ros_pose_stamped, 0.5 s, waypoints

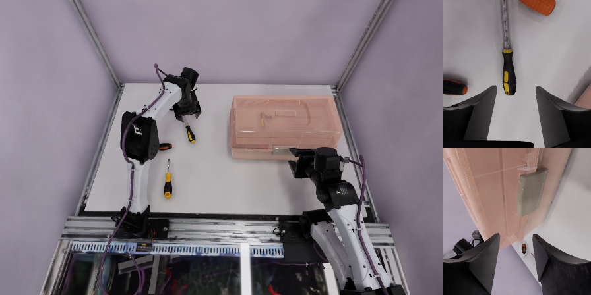R 224 -241 193, 81 6 -58, -58 -6 -82, 46. L 460 163 108, 35 8 -93, 34 -94 5, 56. Camera -205 -8 944, 52 2 -85, 3 -100 -1
right_pose: {position: {x: 0.2244, y: -0.2413, z: 0.1927}, orientation: {x: -0.655, y: 0.600, z: -0.314, w: 0.335}}
right_gripper: {position: 0.0460}
left_pose: {position: {x: 0.4597, y: 0.1626, z: 0.1075}, orientation: {x: -0.967, y: -0.174, z: -0.185, w: 0.007}}
left_gripper: {position: 0.0563}

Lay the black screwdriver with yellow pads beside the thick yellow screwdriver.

right_gripper: {position: 0.0462}
left_pose: {position: {x: 0.4493, y: 0.1720, z: 0.0958}, orientation: {x: -0.969, y: -0.187, z: -0.158, w: 0.033}}
left_gripper: {position: 0.0573}
